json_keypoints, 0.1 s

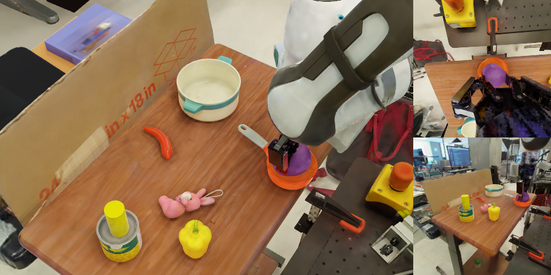R 422 -123 44, -1 0 -100, -1 100 0, 53. Camera 218 385 743, 39 -50 -77, -79 -61 0
{"arm": {"points": [422.9, -122.6, 164.2, 422.3, -159.3, 44.2, 422.0, -85.9, 44.2]}}

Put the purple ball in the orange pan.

{"arm": {"points": [424.1, -124.4, 162.9, 423.8, -141.3, 42.9, 423.5, -107.9, 42.8]}}
